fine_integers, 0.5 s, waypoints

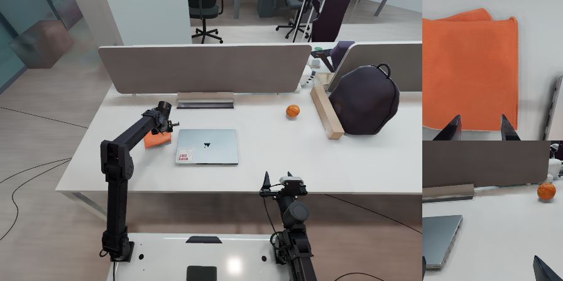R 246 -294 175, 100 4 -4, 4 -99 -9, 88. L 549 230 97, 49 23 -84, 28 -96 -9, 33. Camera -120 -54 863, 62 3 -79, 1 -100 -2
24573,-29352,17484,-22007,608,-21087,8820,54888,22992,9691,-28387,-3671,-8012,3268

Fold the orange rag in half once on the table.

24573,-29352,17487,-22006,608,-21088,8820,58932,21292,2529,-29002,-3949,-8345,3178
